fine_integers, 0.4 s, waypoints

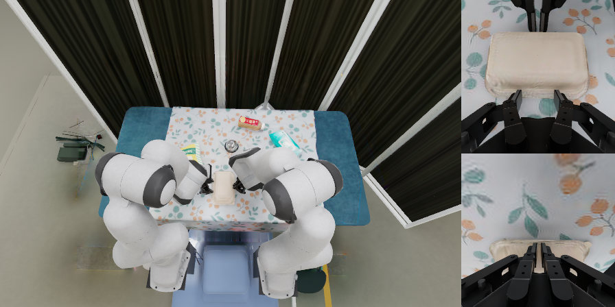R 348 -41 34, -1 46 -89, -100 -4 0, 8. L 341 91 32, 2 -45 -89, -100 -5 0, 50. Camera -104 -12 1237, 47 1 -88, 5 -100 2
34777,-4143,3390,-19920,19190,4812,781,34107,9066,3172,20123,-19161,4720,4990

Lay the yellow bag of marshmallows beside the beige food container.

35533,-5887,7172,-19847,19056,5094,797,34747,11104,8304,19843,-19070,4997,5000
